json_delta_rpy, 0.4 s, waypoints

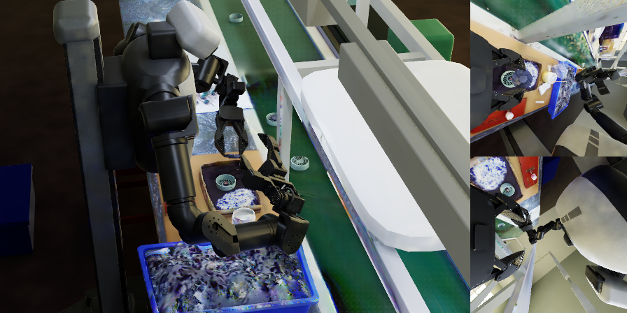R 260 -57 292, -22 96 17, 58 -1 82, 80. L 239 131 135, -10 -84 -54, -98 -2 20, 50. Camera -136 -1942 1543, 15 82 -56, 98 -18 0

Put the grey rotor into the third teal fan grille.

{"right": {"position": {"x": 0.3, "y": 0.1, "z": 0.0}, "rotation": {"roll": 0.1, "pitch": 0.1, "yaw": -0.1}}, "left": {"position": {"x": -18.6, "y": 41.6, "z": -56.8}, "rotation": {"roll": 27.0, "pitch": -10.6, "yaw": -7.9}, "grip": 0.47}}
